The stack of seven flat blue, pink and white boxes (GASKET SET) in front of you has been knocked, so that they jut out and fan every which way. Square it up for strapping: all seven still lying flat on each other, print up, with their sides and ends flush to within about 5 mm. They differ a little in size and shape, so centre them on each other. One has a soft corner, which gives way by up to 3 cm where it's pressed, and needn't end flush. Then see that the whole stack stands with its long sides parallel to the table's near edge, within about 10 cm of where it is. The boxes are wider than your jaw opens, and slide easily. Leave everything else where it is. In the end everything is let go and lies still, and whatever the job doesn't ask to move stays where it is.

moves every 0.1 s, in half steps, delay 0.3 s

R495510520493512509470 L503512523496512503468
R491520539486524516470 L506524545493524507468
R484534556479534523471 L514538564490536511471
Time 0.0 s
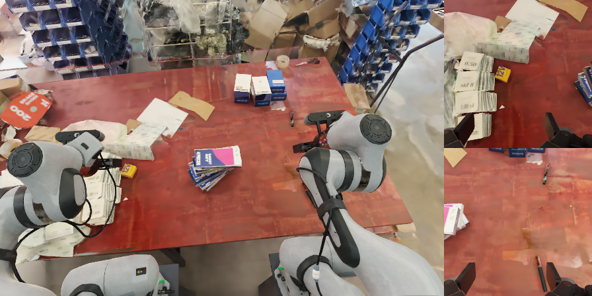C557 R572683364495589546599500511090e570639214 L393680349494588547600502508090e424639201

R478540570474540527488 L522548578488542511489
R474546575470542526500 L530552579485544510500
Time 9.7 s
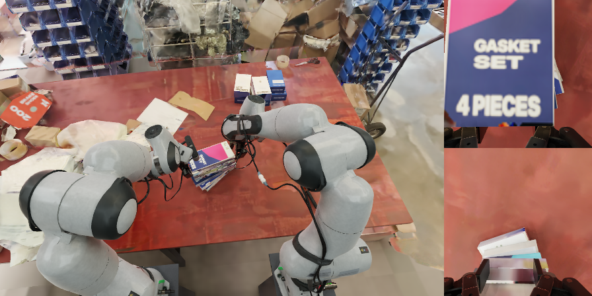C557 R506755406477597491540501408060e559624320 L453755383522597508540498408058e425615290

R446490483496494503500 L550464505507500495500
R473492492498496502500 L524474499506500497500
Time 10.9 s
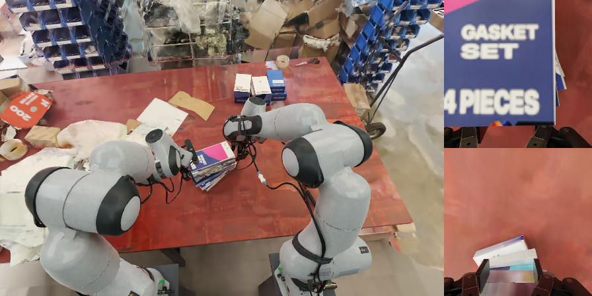C557 R507760405477597489540499408060e558625323 L454760383522597509538500408058e426616292

R429488476499482504500 L544462461505484495500
R427490474499478504500 L544464459505482495500
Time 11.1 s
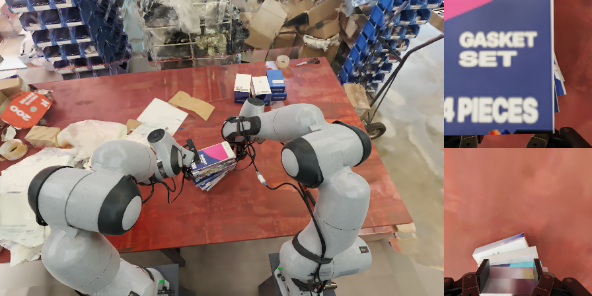C557 R507760405477597489540499408060e558625323 L454760383522597509539499408058e426616292

R431494473497476504500 L545468464505480495500
R463496489496482501500 L526478471503484496500
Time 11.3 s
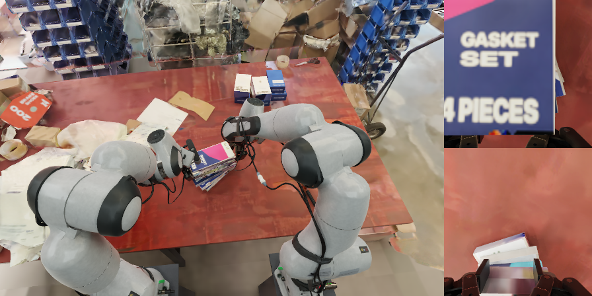C557 R506759406477597490543500410060e558625323 L454759381522597510543499410058e426616291

R495496505496488499500 L507484477502490500500
R514496514498492498500 L494488481502494500500
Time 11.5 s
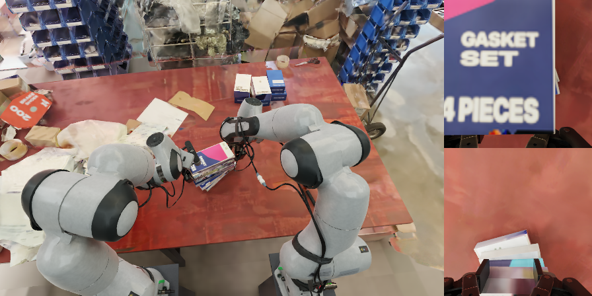C557 R504759405478597489547501412060e557626323 L453759378521597510548499412058e425615289

R521520521498496500500 L485516488504498501500
R527542524498500500500 L479546491504502499500
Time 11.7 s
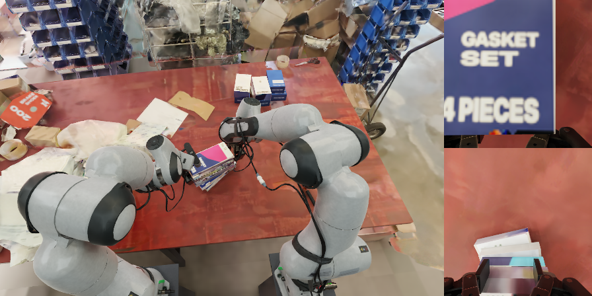C557 R504759405478597488550501413060e557626323 L454759376521597511550499413058e425614288

R525554522 L478556495504502497500
R497534506498500502500 L503540508
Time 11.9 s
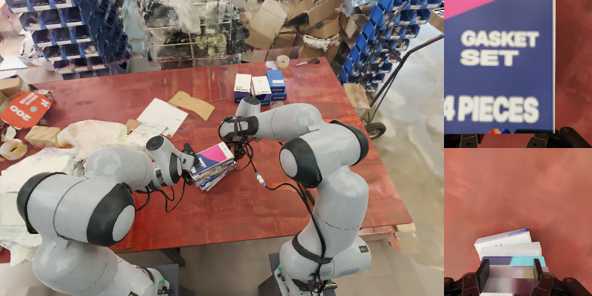C557 R504759406478597488550501413060e557626324 L453760376521597511551499414058e425614288

R467506490499498504500 L531512524504502499500
R453490472499496506500 L552488531504502497500
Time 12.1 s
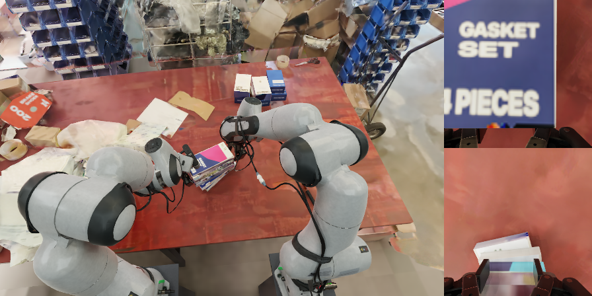C557 R506762406478597487549500413060e558628326 L452763375523597512550499414058e426615289

R449482459499496506500 L560476534507500493500
R463486479499490506500 L565468509505490495500
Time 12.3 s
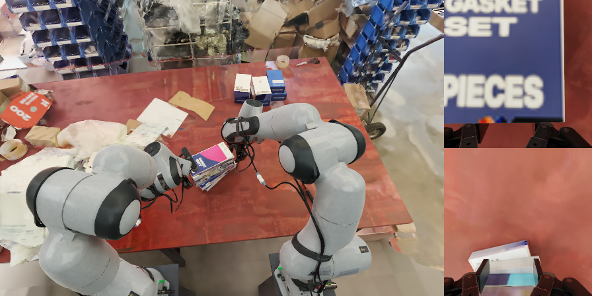C557 R506765406478596486549499413060e558629327 L451766375522597511549499413058e427616291

R466488495499482506500 L582454491505480495500
R468488498497474506500 L586454489505474495500
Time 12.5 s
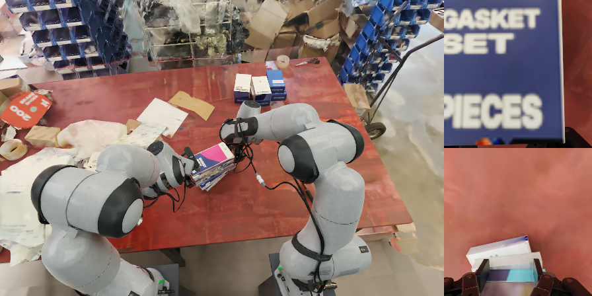C557 R504765405477596486550499414060e557629328 L454765376522597512548500413058e428616292

R470492498497470506500 L586456491507474495500
R487492508496478501500 L546466486506482497500
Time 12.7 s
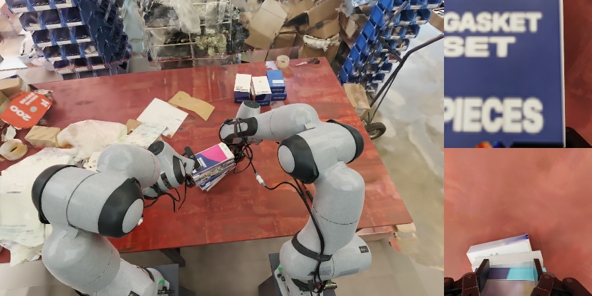C557 R504765405477596486552500415060e557629328 L455765376522597512552499415058e428616292

R505490521498488500500 L509478481506490499500
R511490522498494498500 L490482483504496501500
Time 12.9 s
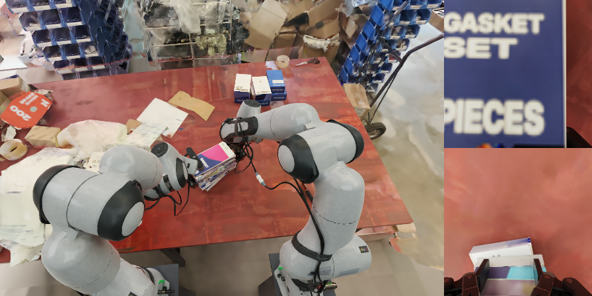C557 R505765407478596485558501418060e557630328 L459765374521597513558498419058e429616291

R517514524498498500500 L485510490504498499500
R521540525 L482540500504500497500
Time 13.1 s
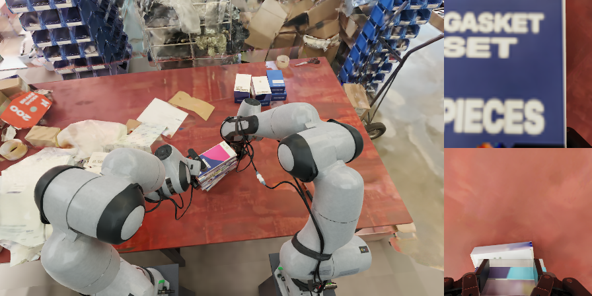C557 R506765408478596484560501420060e558630329 L460765373520597514561499421058e429616290

R523554521496500499500 L481554506504502497500
R498536498498498502500 L502540514
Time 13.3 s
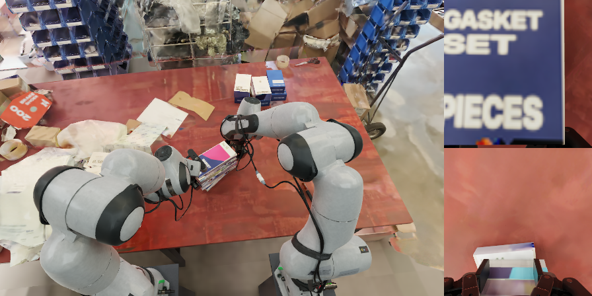C557 R506764409478596485560501420060e558631330 L459765372520597515561499421058e429616290

R473510476497498504500 L527514528504502499500
R465490473 L536494533
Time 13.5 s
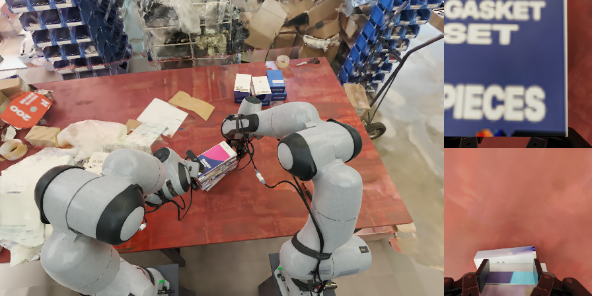C557 R507767409478596483560500420060e558632331 L458768371522596516561499421058e430617292

R461478462499496504500 L544482534507500495500
R464478455499498506500 L546478530507500495500
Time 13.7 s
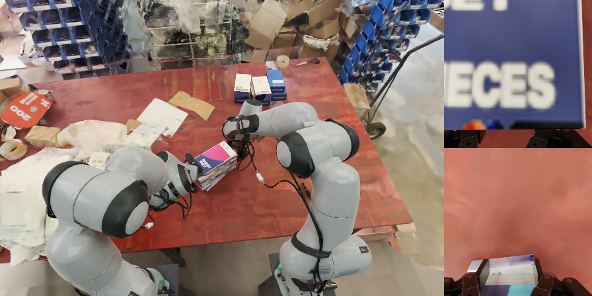C557 R507771409478596482560499420060e558634333 L457771371522596515560499420058e431618294

R461484479499490506500 L559472526507490495500
R453490502497480506500 L573462524507480495500
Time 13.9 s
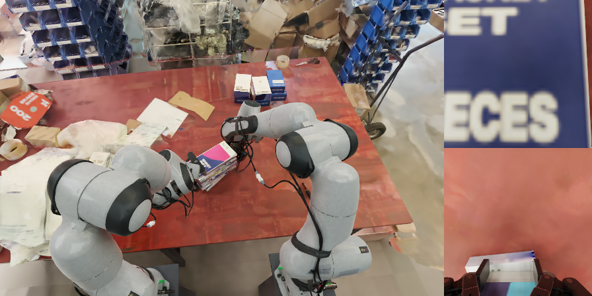C557 R505771408478596482561499421060e557634333 L459771373522596516560500420058e432618295

R451490505497472506500 L575466524507474495500
R447494505493470505500 L571470528509472495500
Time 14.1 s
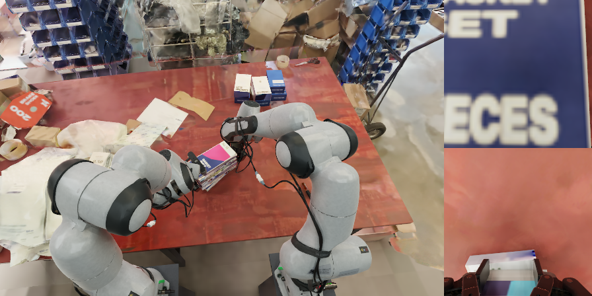C557 R505771408478596482561499421060e557634333 L459770373522596516560499420058e432618295

R472494512496478501500 L539474511506480497500
R497494520496488497500 L509480493504488501500
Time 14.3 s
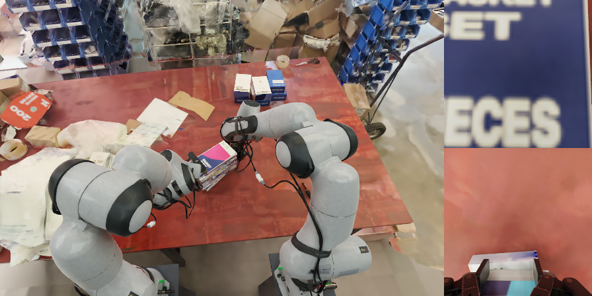C557 R505770410478596482565501424060e557635334 L462770372521596517565499424058e433618295

R507492521499494496500 L496480487504494503500
R519512527498498498500 L487510490504498501500
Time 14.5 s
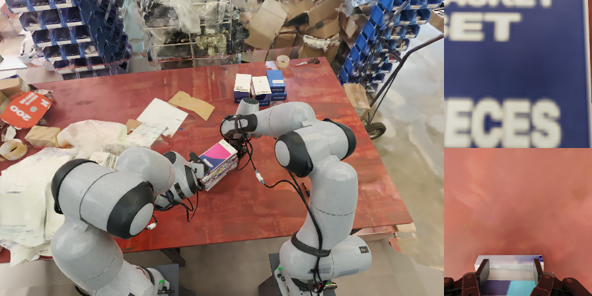C557 R505770412479596481570501428060e557636335 L464770372520596518570499428058e434618294

R532536533 L481540491504502499500
R532546529498500500500 L483548494504504499500
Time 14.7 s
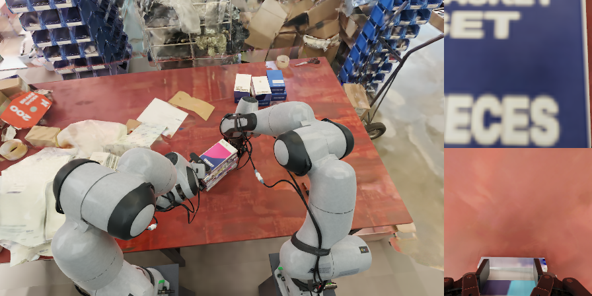C557 R504770413479596480570501429060e557637336 L464770372520596518571499430058e434618294

R510532503 L497534506
R484510482 L515512522
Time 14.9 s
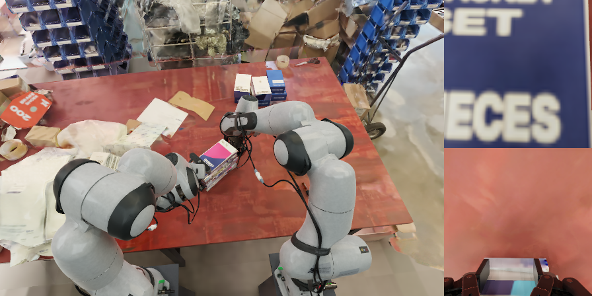C557 R506770415479596480570501429060e557638337 L463771371520596519571499430058e434619295

R475492478 L521494527
R470480470500496502500 L530486532506500497500
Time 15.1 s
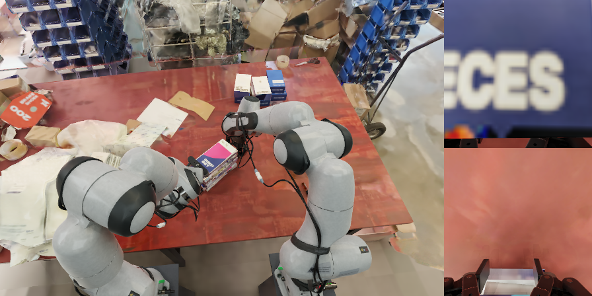C557 R508774415479595479570500428060e558640339 L461775369521596519570499429058e434620298

R473478464 L530488530506498497500
R479478463497500504500 L531490526504498497500
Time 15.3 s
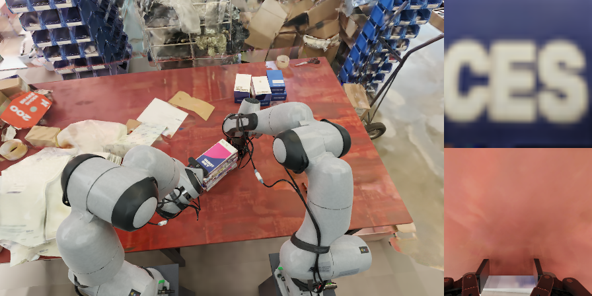C557 R507775414479595478570499429060e557641339 L463775371521596519570499428058e434621299

R481480459 L530488528504498497500
R476480456 L536484533507498495500
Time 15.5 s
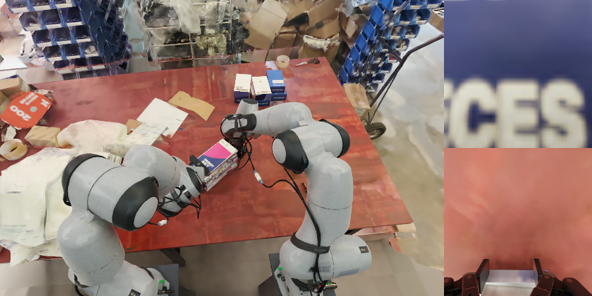C557 R505775413478595478571500430060e557641339 L464775372521596520570500428058e435621299

R472480452495500505500 L540482536507498495500
R469480447493500505500 L543478540507498495500
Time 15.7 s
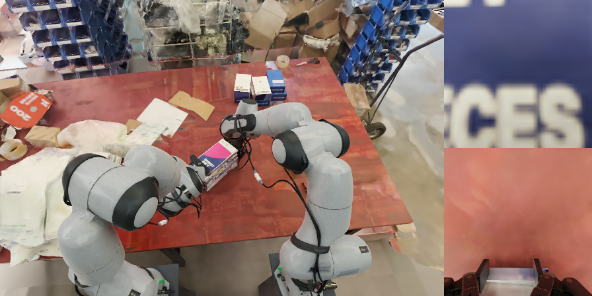C557 R505775413479595478571500430060e557640339 L464775372521596520570500428058e435621299

R465482445493498505500 L547474543507498493500
R462482440491498507500 L550472547507498493500
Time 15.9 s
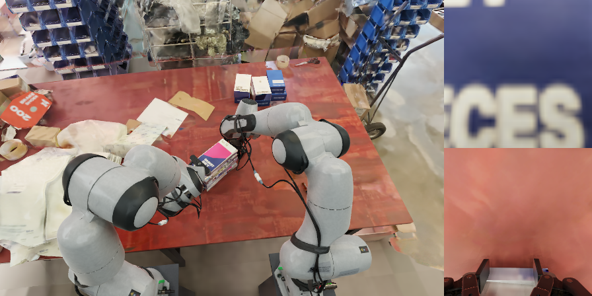C557 R505775413478595479571500430060e557640339 L464775372521596520570500428058e435621299

R460482438491498507500 L552470547509498493500
R460482438491498507500 L552470547509500493500
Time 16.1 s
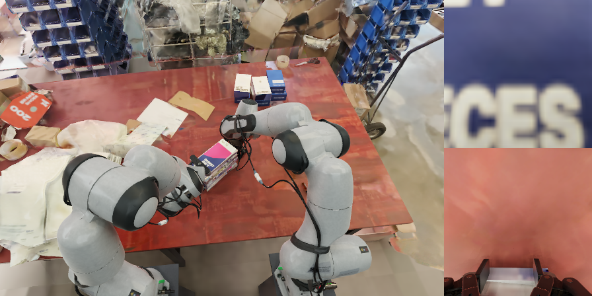C557 R504775413478595479571500429060e557640339 L464775372521596520570500428058e435621299

R460482438491498507500 L552470547509500493500
R460482438491498507500 L552470547509500493500
R460482438491498507500 L552470547509500493500
R460482438491498507500 L552470547509500493500
R460482438491498507500 L552470547509500493500
R460482438491498507500 L552470547509500493500
R460482438491498507500 L552470547509500493500
R467482433493506507500 L543472558507508493500
R474482426493514507500 L533472569507516493500
R481480415493526505500 L524472578507530493500
R487480405491536505500 L519472585507540493500
R483480401492542503500 L518472587507546493500
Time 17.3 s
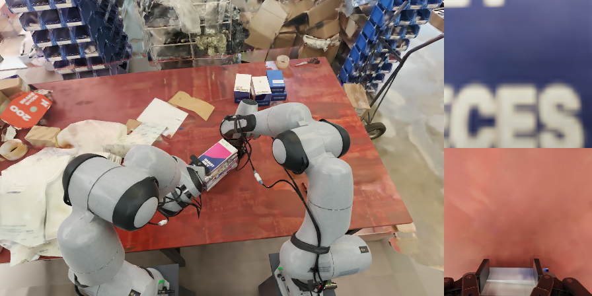C557 R505775413477595480570501428060e557640338 L464775373521596520569500427058e434621300

R481478401492544503500 L525474584507550493500
R475476402492544503500 L530476579507550493500
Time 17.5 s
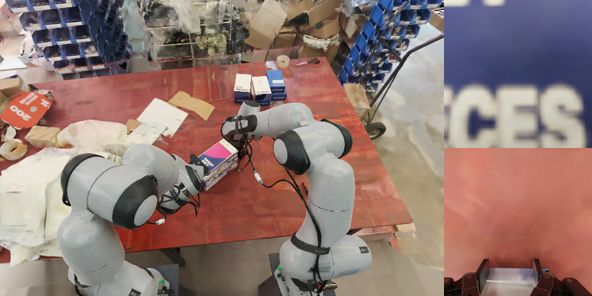C557 R506775412475595483564502423060e558638337 L462775375523596518563499422058e433621301

R471474403492544503500 L534476575505550493500
R465474415492532503500 L542476564505538493500
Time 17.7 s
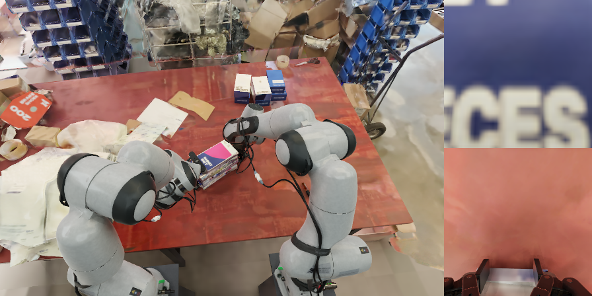C557 R507776409473595486554503416060e558635335 L459775378525596515554499416058e431622302

R460472420492530503500 L549478559505534493500
R456472425494526503500 L551478555505532495500
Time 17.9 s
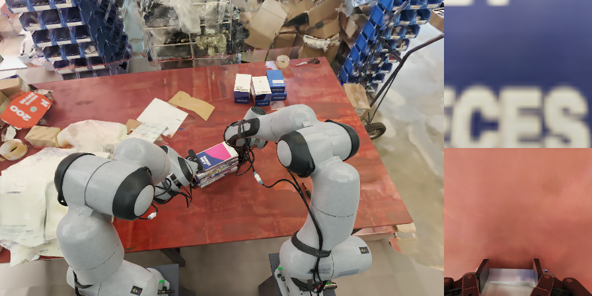C557 R509776406472595489545502411060e559633332 L457775381526596512544499410058e430622304

R451472429493528505500 L549478553503534494500
R448470436495520505500 L552478545503526494500
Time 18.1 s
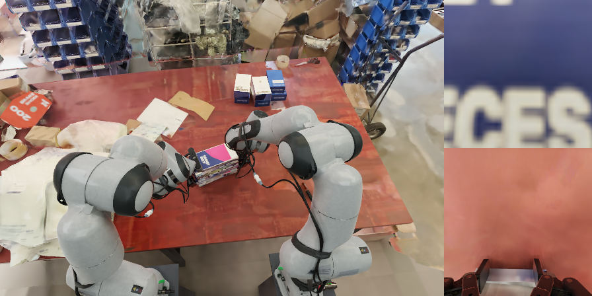C557 R510776404472595490538502407060e559631331 L456775383528596510537499407058e429623305

R444470438495526505500 L553480543501532492500
R440468439496532503500 L553480541501538492500
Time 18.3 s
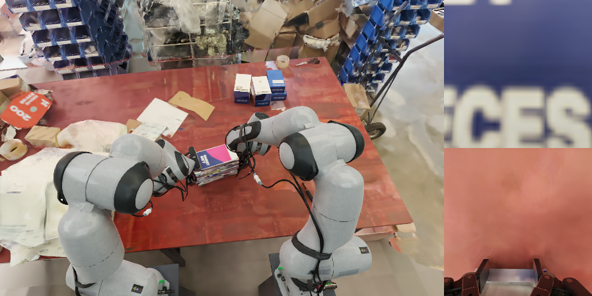C557 R511776402471595492531501405060e559630329 L456775385528596509531500405058e429623306

R439468445496526503500 L554480536501532492500
R438468451497524504500 L557480530501530492500
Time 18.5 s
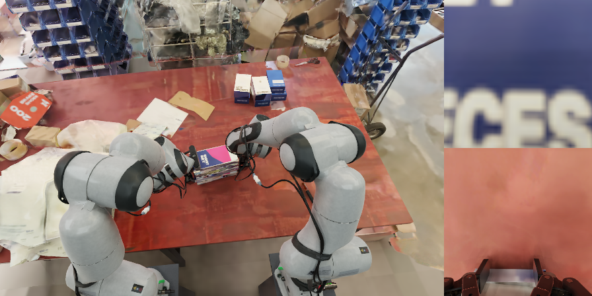C557 R511776400471595493526501403060e559629328 L455775386528596508526500403058e428624307

R437466457497524506500 L562480522501528492500
R439466461499518506500 L564480517499524494500
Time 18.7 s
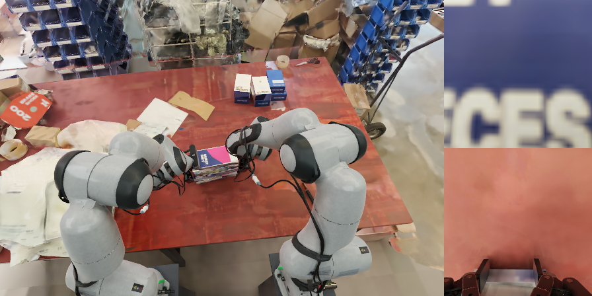C557 R511776398471595495519500402060e558628327 L454775388529596506518500402058e428625308

R438466467499512506500 L565480513499518492500
R437466471499508506500 L566480507497514492500
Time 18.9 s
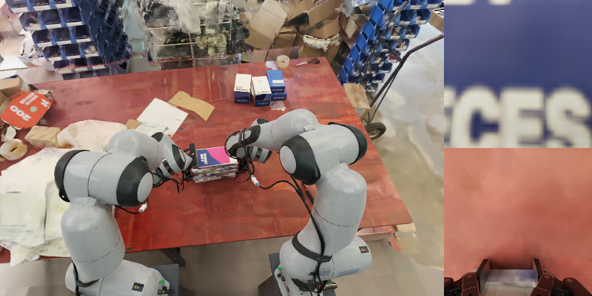C557 R511776397471596496514500401060e558628326 L454775390529596505514501401058e427625309

R437466473499506508500 L564480505497512492500
R437466475499504508500 L564480505497510492500
